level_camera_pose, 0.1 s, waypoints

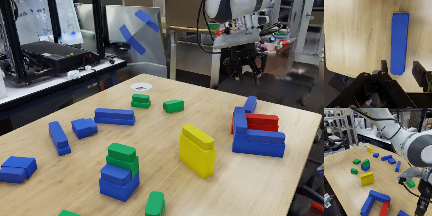R 287 328 867, 26 96 -12, -85 29 44, 43. Camera 432, 0 44 90, 100 0 0
R572582467526596488415529544043

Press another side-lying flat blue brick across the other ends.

R573587462501600499410502544043
